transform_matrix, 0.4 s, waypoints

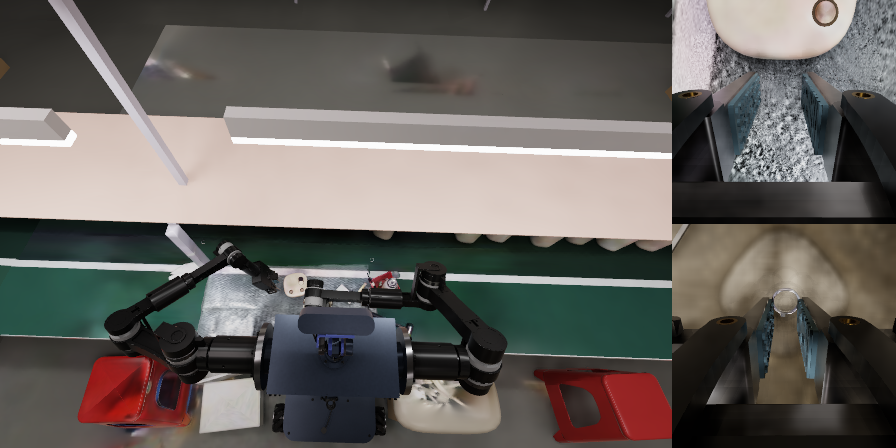R 240 66 52, 0 -1 -100, -76 -66 0, 16. L 341 262 45, 5 -25 -97, -98 -20 0, 29. Camera -90 9 1422, 48 0 -88, 3 -100 2
right matrix: 0.655 -0.755 0.002 0.240 -0.755 -0.655 -0.006 0.066 0.007 0.002 -1.000 0.052; gripper: 0.016
left matrix: 0.198 -0.979 0.053 0.341 -0.946 -0.205 -0.253 0.262 0.258 0.000 -0.966 0.045; gripper: 0.029

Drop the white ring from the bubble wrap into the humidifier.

right matrix: 0.656 -0.755 -0.002 0.239 -0.755 -0.656 -0.001 0.066 -0.001 0.002 -1.000 0.037; gripper: 0.023
left matrix: 0.200 -0.978 0.053 0.341 -0.943 -0.207 -0.260 0.262 0.265 0.002 -0.964 0.046; gripper: 0.030
